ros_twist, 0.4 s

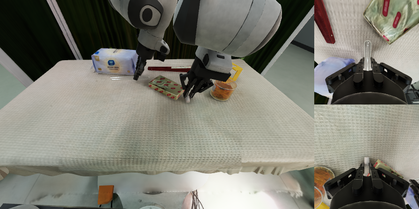R 431 -139 28, 1 19 -98, 0 98 19, 13. L 555 99 31, -4 41 -91, -99 -12 -2, 19. Camera 76 -23 337, 68 3 -73, 5 -100 0

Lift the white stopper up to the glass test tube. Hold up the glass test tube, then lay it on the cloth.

right_twist: {linear: {x: -0.001, y: -0.014, z: 0.077}, angular: {x: -0.03, y: 0.00, z: 0.53}}
right_gripper: {position: 0.000}
left_twist: {linear: {x: -0.003, y: 0.001, z: 0.129}, angular: {x: 0.01, y: 0.00, z: 0.29}}
left_gripper: {position: 0.000}
